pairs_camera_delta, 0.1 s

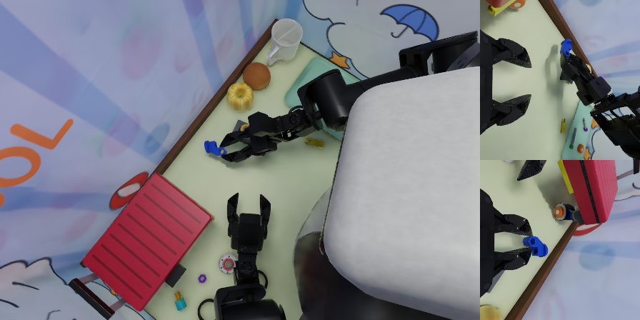R -48 -26 818, -79 24 56, -16 -97 19, 25. L 27 103 792, 6 -62 78, 100 7 -2, 60. Camera 871, 0 -21 -98

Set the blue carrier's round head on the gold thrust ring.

R: position x=+10 y=-20 z=-9 rotation rx=+0.8 ry=+1.3 rz=-5.9 grip=-13 | L: position x=-10 y=-35 z=+4 rotation rx=+2.2 ry=-0.3 rz=+0.7 grip=+1
